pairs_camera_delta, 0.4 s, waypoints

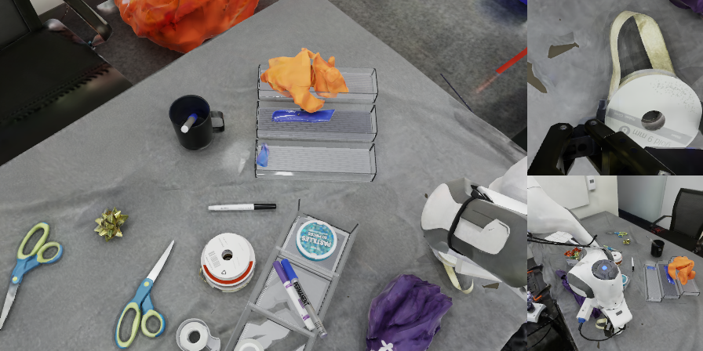R 362 135 800, -1 44 90, -97 -21 9, 82. Camera 804, 0 -45 -89

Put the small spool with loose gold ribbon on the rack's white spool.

position x=-81 y=-28 z=-80 rotation rx=-1.3 ry=+0.5 rz=-0.2 grip=-40
